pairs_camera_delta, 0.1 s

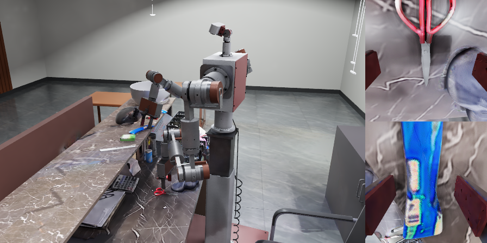R -224 24 1956, -25 95 19, -74 -32 60, 56. L -93 356 1855, 1 94 33, 33 -32 89, 84. Camera 1043, 0 -94 -34

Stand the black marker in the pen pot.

R: position x=+1 y=-3 z=-3 rotation rx=-0.5 ry=+0.0 rz=-0.1 grip=-1 | L: position x=+0 y=-2 z=+1 rotation rx=+0.1 ry=+0.1 rz=+0.1 grip=+1
